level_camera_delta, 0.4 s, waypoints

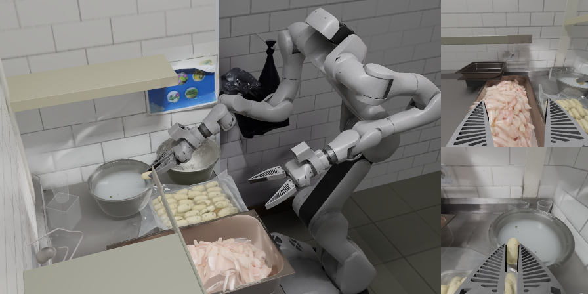R -256 1166 1537, -78 56 -27, -33 0 94, 23. L 126 1058 1285, -88 35 -32, -34 -1 94, 119. Camera 1345, 0 56 83, 100 0 0

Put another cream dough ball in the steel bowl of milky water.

R390529532505507483500
